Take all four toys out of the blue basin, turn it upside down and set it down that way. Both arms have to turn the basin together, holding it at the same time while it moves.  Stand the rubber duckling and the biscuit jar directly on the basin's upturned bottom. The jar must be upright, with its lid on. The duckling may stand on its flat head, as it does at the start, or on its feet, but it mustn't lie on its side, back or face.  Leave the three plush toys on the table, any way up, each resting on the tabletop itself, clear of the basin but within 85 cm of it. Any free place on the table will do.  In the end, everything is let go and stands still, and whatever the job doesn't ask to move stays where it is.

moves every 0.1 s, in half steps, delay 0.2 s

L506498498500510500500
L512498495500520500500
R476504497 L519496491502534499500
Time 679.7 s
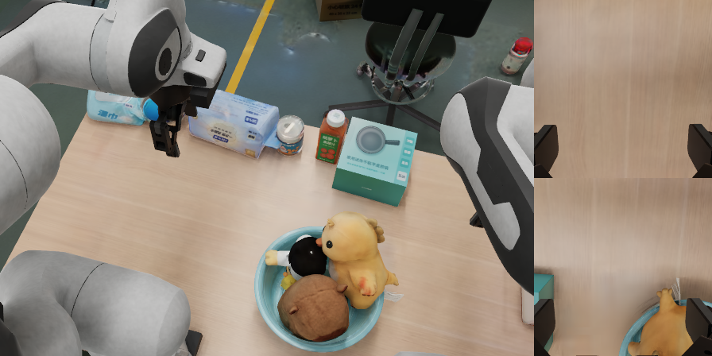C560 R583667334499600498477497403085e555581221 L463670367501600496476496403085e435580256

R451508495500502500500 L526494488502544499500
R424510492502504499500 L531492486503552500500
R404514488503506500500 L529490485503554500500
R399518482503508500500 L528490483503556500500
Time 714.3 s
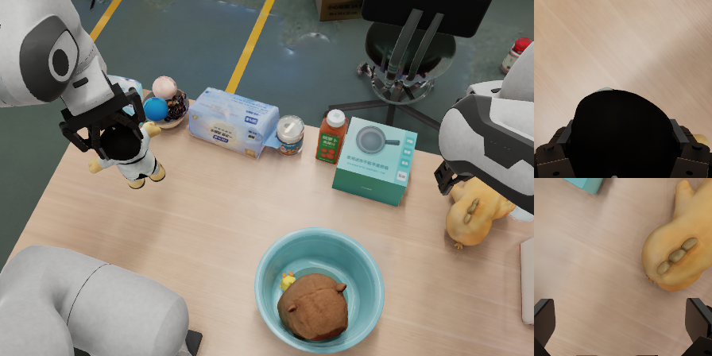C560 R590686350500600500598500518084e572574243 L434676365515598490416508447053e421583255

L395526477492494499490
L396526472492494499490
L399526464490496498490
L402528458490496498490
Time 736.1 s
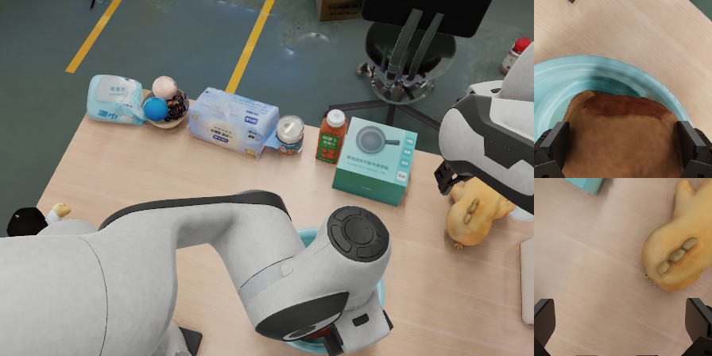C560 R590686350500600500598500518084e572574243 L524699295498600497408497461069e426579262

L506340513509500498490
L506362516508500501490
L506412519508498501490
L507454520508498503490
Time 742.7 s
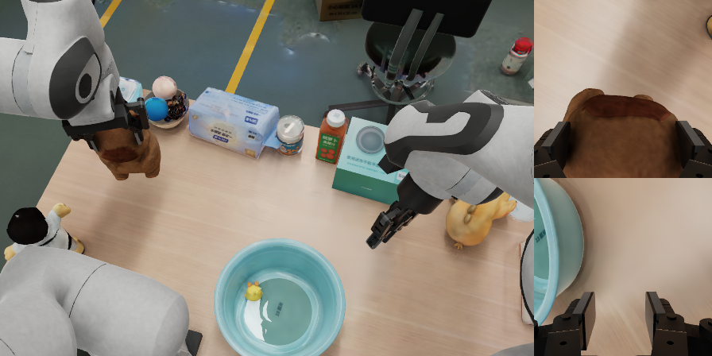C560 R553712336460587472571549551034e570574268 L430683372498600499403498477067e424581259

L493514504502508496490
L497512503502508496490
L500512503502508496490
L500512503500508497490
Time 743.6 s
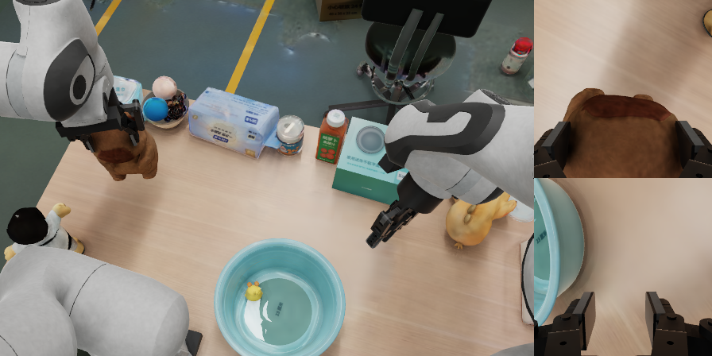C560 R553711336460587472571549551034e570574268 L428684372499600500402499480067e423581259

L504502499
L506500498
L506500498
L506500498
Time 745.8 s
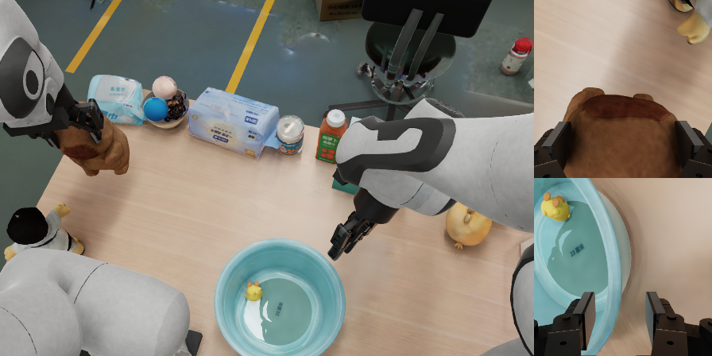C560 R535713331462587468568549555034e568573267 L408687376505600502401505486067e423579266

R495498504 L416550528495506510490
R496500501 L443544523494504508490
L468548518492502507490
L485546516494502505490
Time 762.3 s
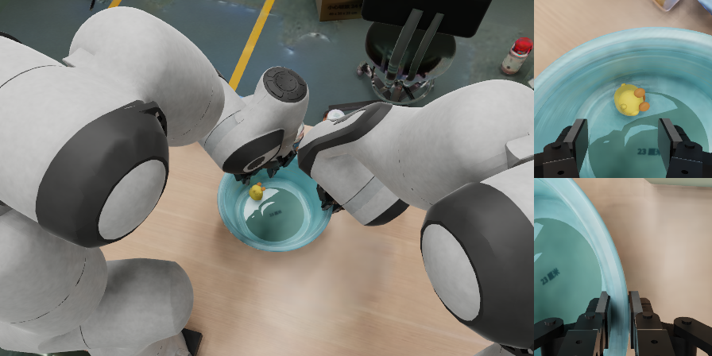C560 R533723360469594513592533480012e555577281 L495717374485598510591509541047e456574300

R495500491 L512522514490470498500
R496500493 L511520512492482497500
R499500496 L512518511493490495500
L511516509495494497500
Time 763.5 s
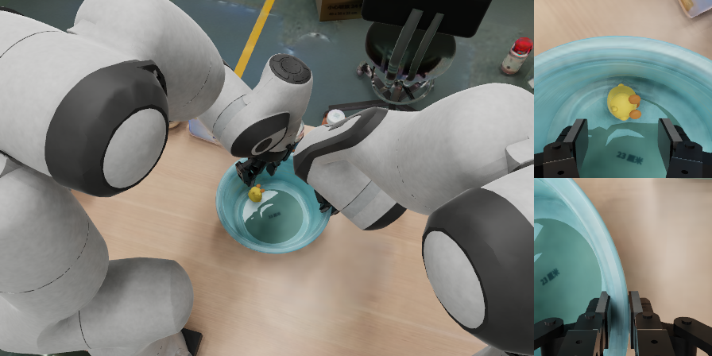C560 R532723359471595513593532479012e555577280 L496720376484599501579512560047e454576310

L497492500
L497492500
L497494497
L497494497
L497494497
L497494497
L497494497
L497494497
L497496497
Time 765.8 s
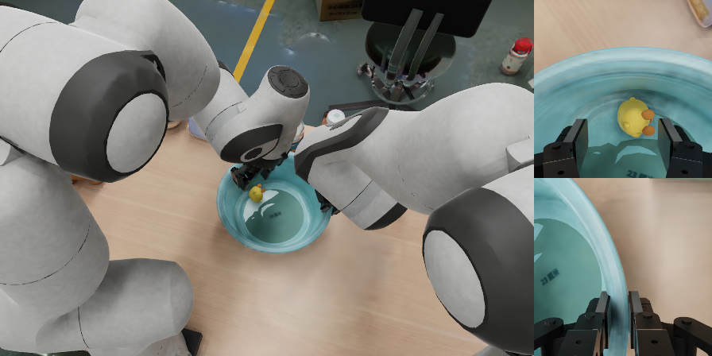C560 R532723359471595513593532479012e555577280 L492725376481598504579513560047e454577314

L511548506496500495500
L512540511
L512538511
L511538512
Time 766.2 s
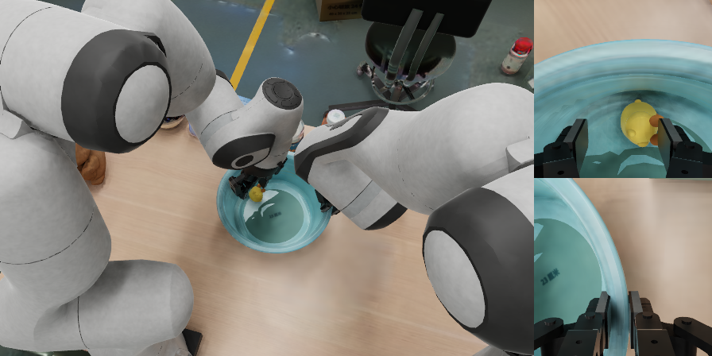C560 R532723359471595513593532479012e555577280 L491732375482598502579513560047e453580321

L511540512
L509542511
L511538512496500495500
L512532511496500495500
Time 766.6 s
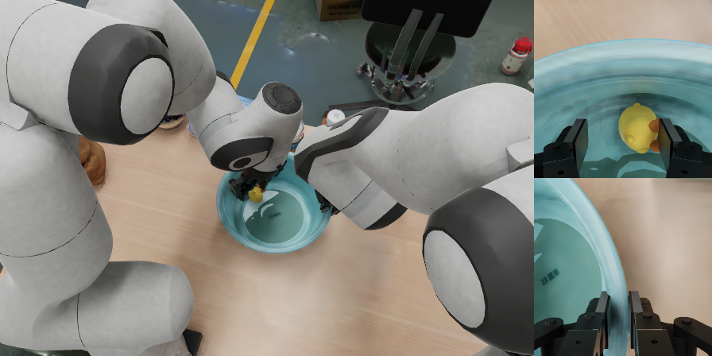C560 R532723359471595513593532479012e555577280 L491734375482598503579513560047e453581323

L512526511
L512522511
L512520511
L512520511
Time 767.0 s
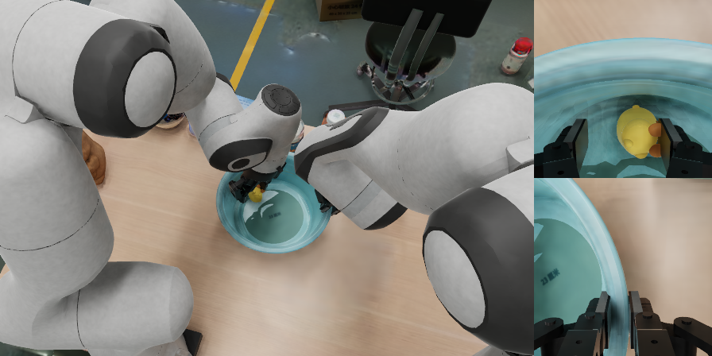C560 R532723359470595513593532479012e555577280 L491736375483598502579513560047e453582326

L511520509
L508518506
L505512503
L501504502
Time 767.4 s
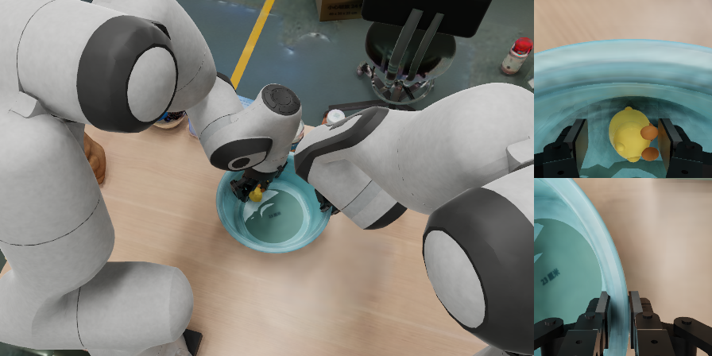C560 R532722359470595513592532479012e555577280 L492737376484599502579512560047e453583328

hold
L497492500
L497492500
L497492500
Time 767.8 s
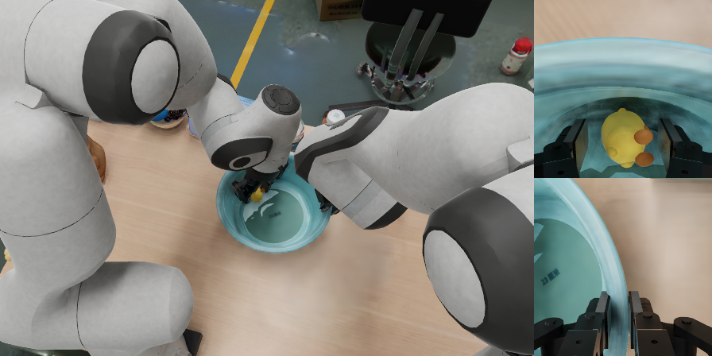C560 R532722359470595513592532479012e555577280 L493739376485599500579512560047e453585330

L497492500
L497492500
L497492500
L497492500
L496492498
L496494498
L496496495
L495500494
L496500493
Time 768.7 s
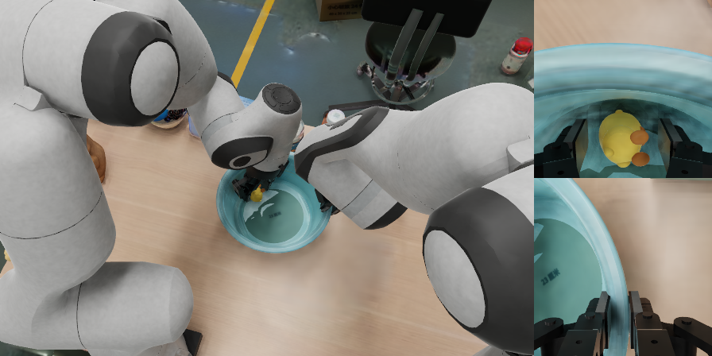C560 R532722359470595513592532479012e555577280 L493738377485599501579512560047e453584330

L498502494
hold
hold
hold
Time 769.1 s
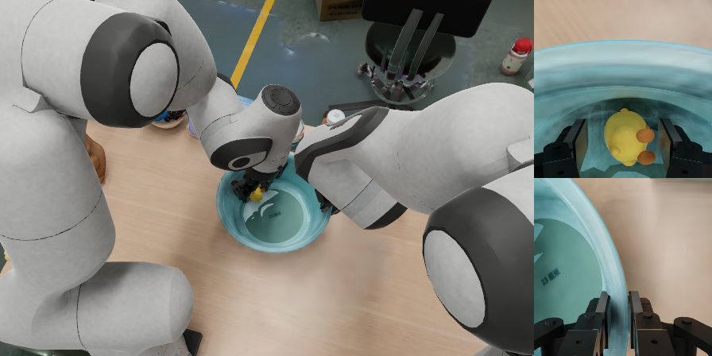C560 R532722359470595513593532479012e555577280 L492738376484599501579512559047e453584329

hold
L501500502500500500460
L501500502500500500460
L501500502500500500460
L501500502500500500468
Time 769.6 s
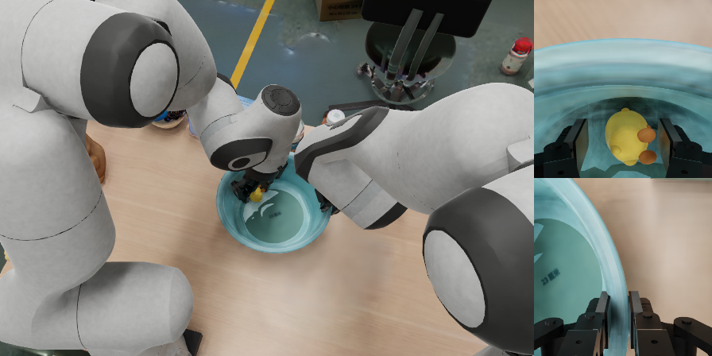C560 R532722359470595513593532479012e555577280 L492738376484599501579512559039e453584329

L500500503500500500472
L500500503500500500472
L500500503500500500472
hold
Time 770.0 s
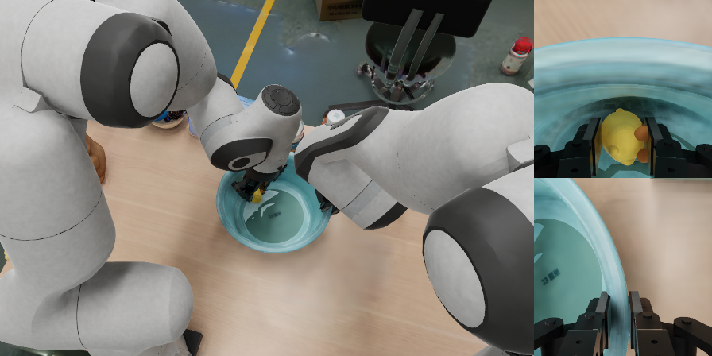C560 R532722359470595513593532479012e555577280 L492738376484599501579512559028e453584329

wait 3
L504476502
L508452501
L511414498
L510386496
L499368496500506503490
L486362493501506504490
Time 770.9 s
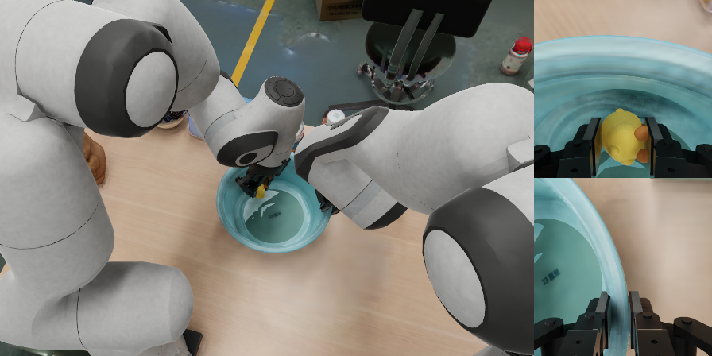C560 R532722359470595513593532479012e555577280 L495733377485599500578511561028e454581323

L478376490501506504490
L475396487501506504490
L480436486
L487472482
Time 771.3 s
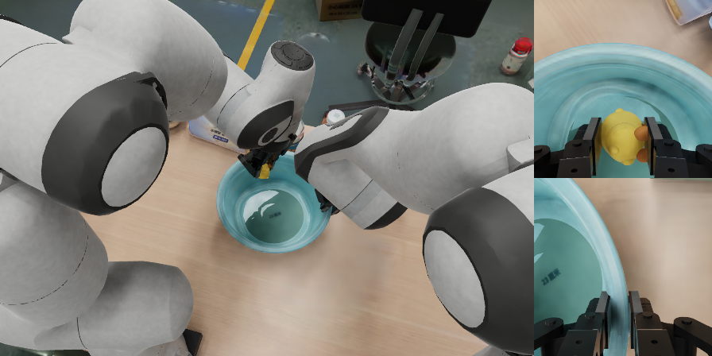C560 R532722359470595513593532479012e555577280 L497713378485599501578511561028e455575304

L493498483496504498490
L495510483493504498490
L497512484493504498490
L498510489493504498490
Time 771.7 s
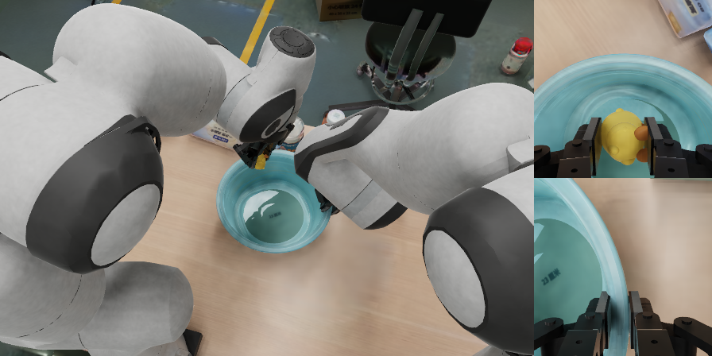C560 R532722359470595513593532479012e555577280 L495706378483598504578511561028e455574295

L498508491496504498490
L498506494
L499504498
hold
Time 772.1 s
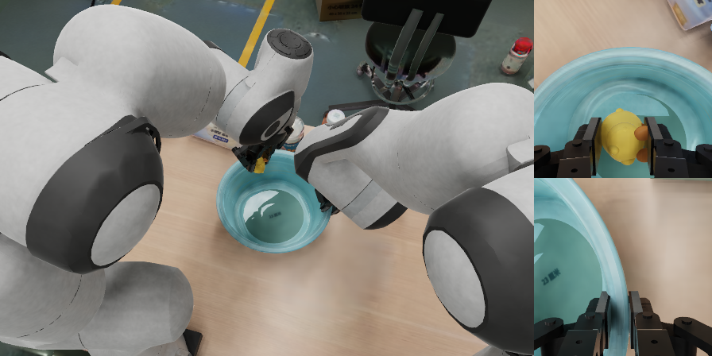C560 R532722359470595513593532479012e555577280 L495707376484599502579512560028e455574295

hold
hold
L476502513500504500490
L453504522500508500490
L431506531500512500490
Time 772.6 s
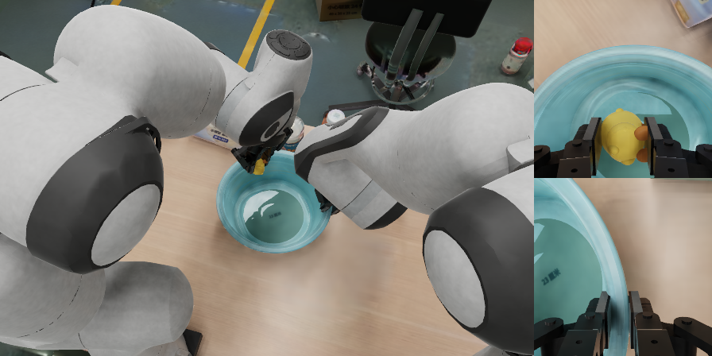C560 R532722359470595513593532479012e555577280 L494707376484599501580512559028e455574295

L417508538502514499490
L410508539503516500490
L408508541504518502490
L410508539504518502490
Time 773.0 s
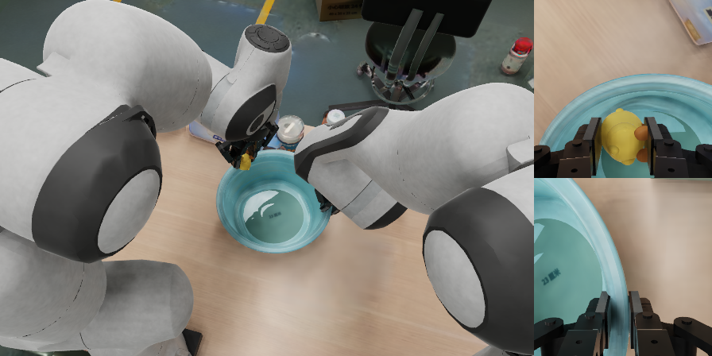C560 R532722359470595513593532479012e555577280 L486708380485599500583512554028e454574296

L410506539504518502490
L411510538504520502490
L412512540504520505490
L414522538504522505490
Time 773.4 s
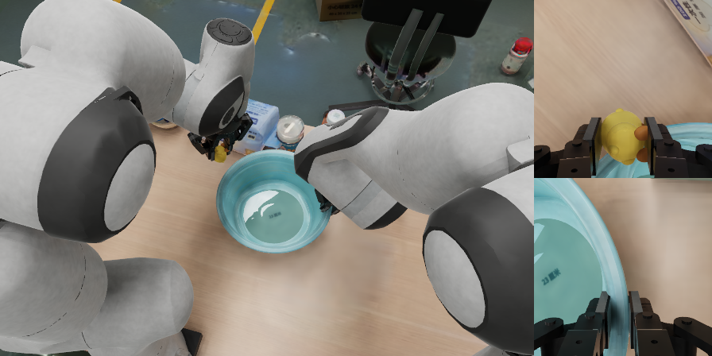C560 R532722359470595513593532479012e555577280 L473709385486599502587511548028e452573297

L417530538503522503490
L425548536501518502490
L430562535500512500490
L443578529500508500490
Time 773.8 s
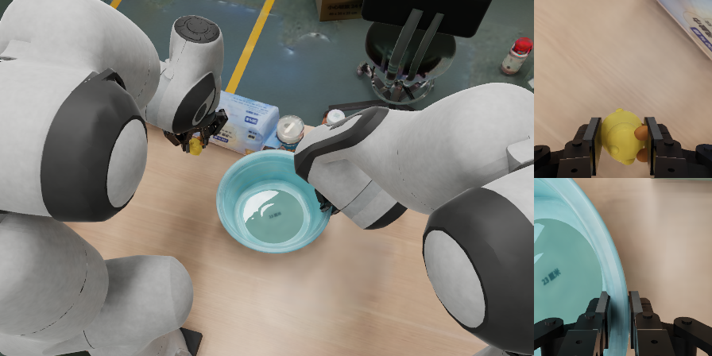C560 R532722359470595513593532479012e555577280 L459710390485599505591512539028e450574299

L453590525
L466598522
L476594521
L486580520
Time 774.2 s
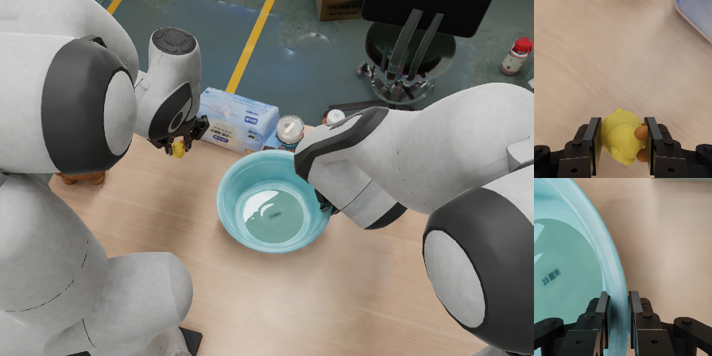C560 R532722359470595513593532479012e555577280 L450718393485599506593512534028e446575308

L492568521
L494558521
L496550520
L499542520
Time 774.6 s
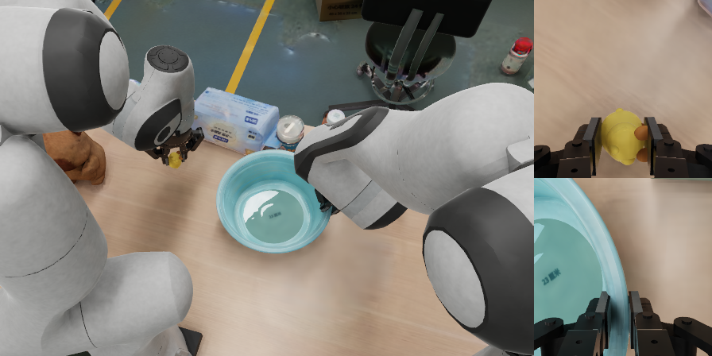C560 R532722359470595513593532479012e555577280 L446729393485599505593512534028e442579319

L502538517
L503536516
L505534514
L506534513
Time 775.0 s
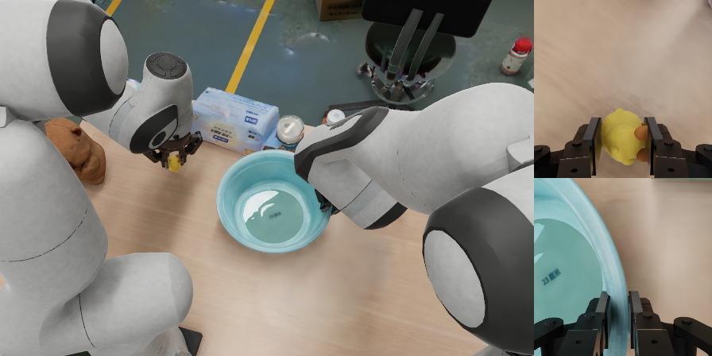C560 R532722359470595513593532479012e555577280 L445733394486599505593512534028e440581324

L506536513
L505530514
L503524513
L503520513
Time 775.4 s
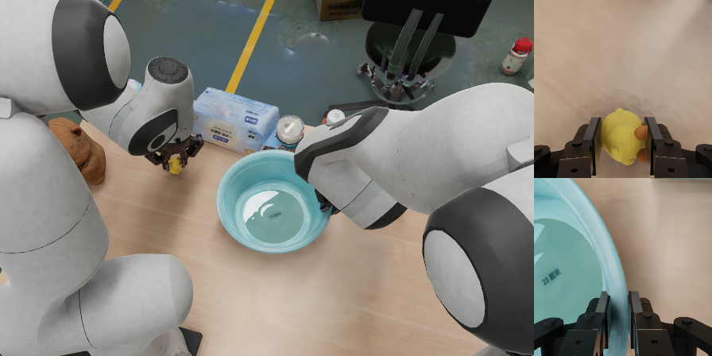C560 R532722359470595513593532479012e555577280 L445736394486599505593512534028e440582327

L503516513
L503514513
L503514513
L504514510
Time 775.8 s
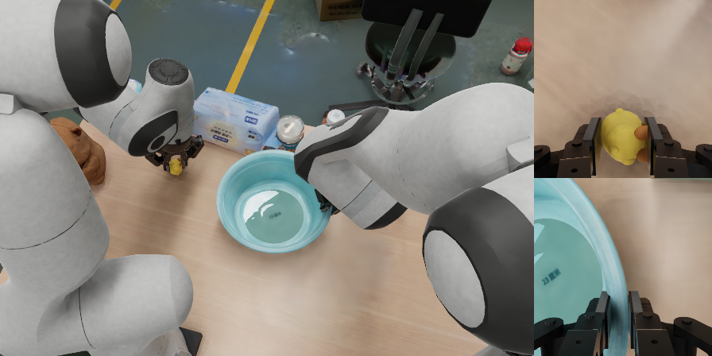C560 R532722359470595513593532479012e555577280 L445737394486599505593512534028e440583328

L504512507
L501508504
hold
hold
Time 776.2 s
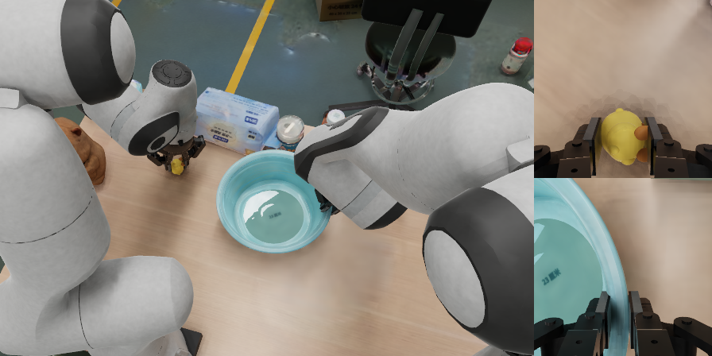C560 R532722359470595513593532479012e555577280 L446739395485599506593512535028e440584330

L499494498
L499494498
L500494497
L500494497
L500494497
L500494497
L500494497
L500494497500500500520
L500494497500500500520
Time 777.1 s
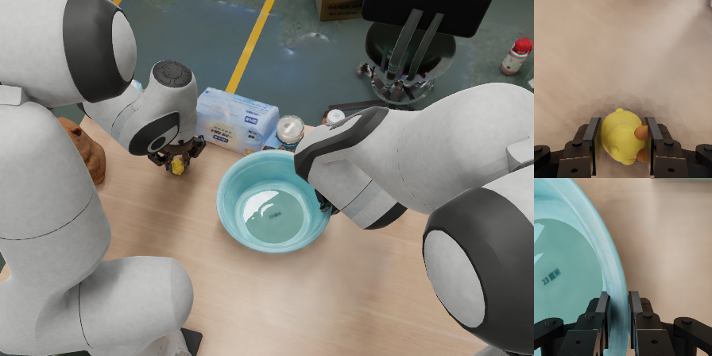C560 R532722359470595513593532479012e555577280 L446739396485599506593512535028e440585331

L500494497500500500520
L500494497500500500514
L499496496
L500498494
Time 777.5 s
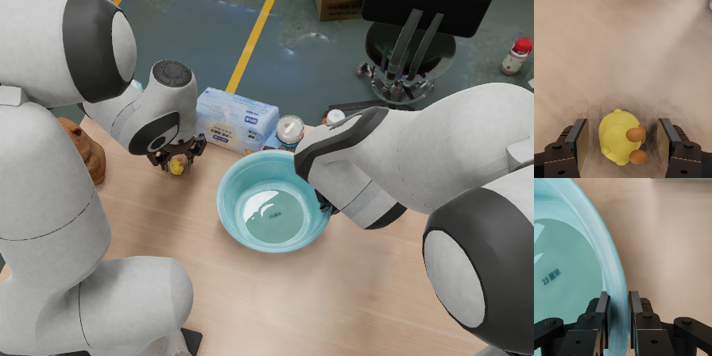C560 R532722359470595513593532479012e555577280 L446739396485599506593512535047e440585331

L499500493
L499500496
hold
hold
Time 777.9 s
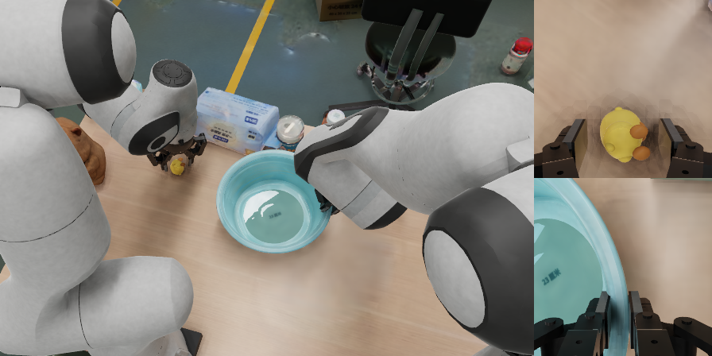C560 R532722359470595513593532479012e555577280 L446739396485599506593512535048e440584331

hold
hold
L503470497
L507440496
L516402488499504498500
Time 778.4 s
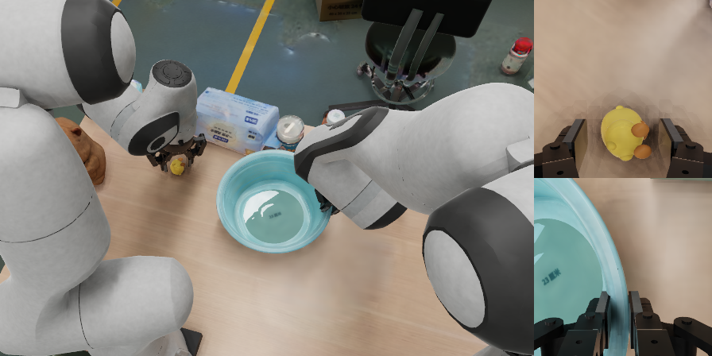C560 R532722359470595513593532479012e555577280 L446739395485599506593512536048e440584329

L520374480499508498500
L522380467499518487500
L521400457500528479500
L520424450501534470486
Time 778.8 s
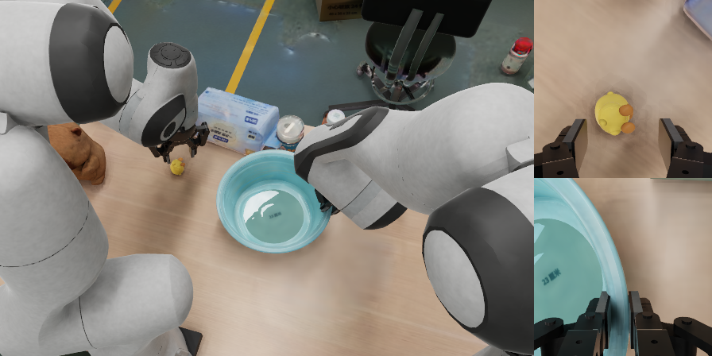C560 R532722359470595513593532479012e555577280 L450727395489599504593509535048e443579320

L519442446498538467486
L528448447498538464486
L537448451498540464500
L543446455500540463500
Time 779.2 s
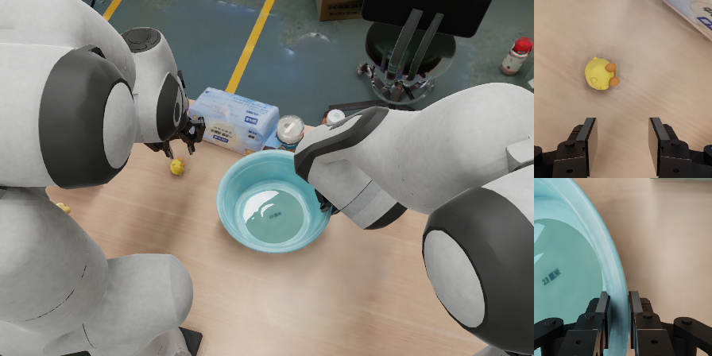C560 R532722359470595513593532479012e555577280 L453715389505600504598494521034e447574302

L544444456500538460500
L541444456500538460500
L541444456500538460500
L539454460500538460500
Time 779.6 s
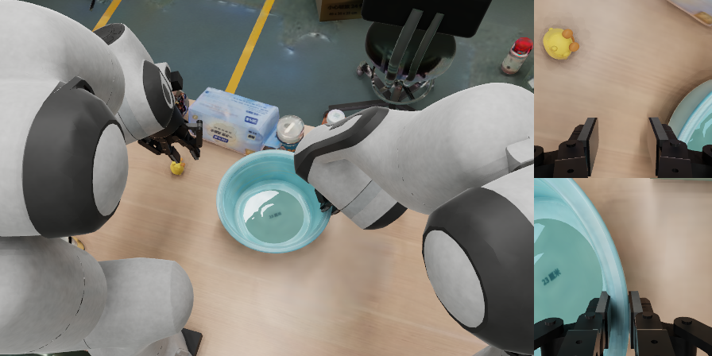C560 R532722359470595513593532479012e555577280 L458708381525597499597475503034e447573291

L538466464500536460500
L539496474501526470500
L538518483501518480500
L535532488502510490500
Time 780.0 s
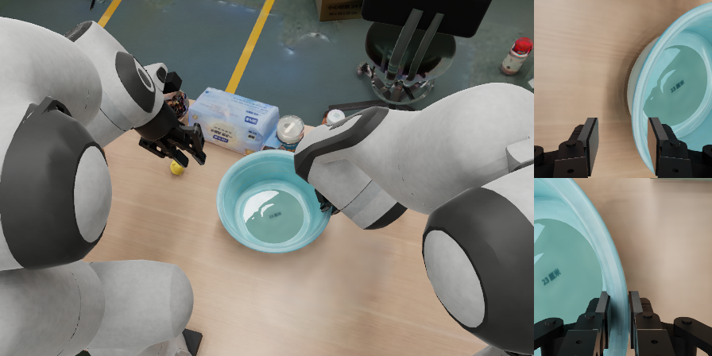C560 R532722359471595513593532479012e555577280 L463702374542590492589457488034e445573285

L529540493499508496500
L520544501
L514544509
L509542513
